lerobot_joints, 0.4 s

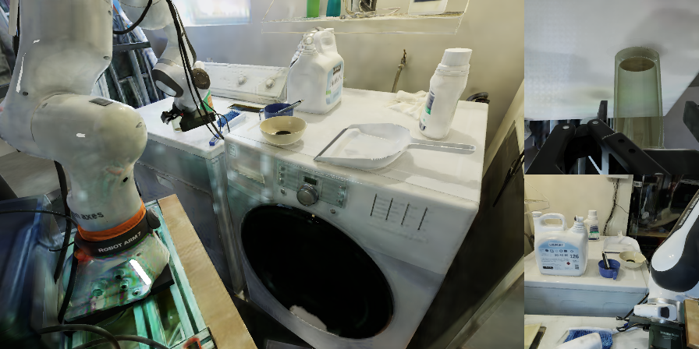R joints 39 25 22 -121 103 152 -142, 257 607 -27, -20 78 -59, -97 -23 2, 73. Camera 81 -486 357, 39 74 -56, 86 -50 -7
{"j1.pos": 39.5, "j2.pos": 25.3, "j3.pos": 21.7, "j4.pos": -121.0, "j5.pos": 103.0, "j6.pos": 152.0, "j7.pos": -142.2, "grip.pos": 83}

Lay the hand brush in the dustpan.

{"j1.pos": 39.4, "j2.pos": 25.7, "j3.pos": 21.7, "j4.pos": -119.8, "j5.pos": 102.8, "j6.pos": 151.2, "j7.pos": -142.4, "grip.pos": 82}
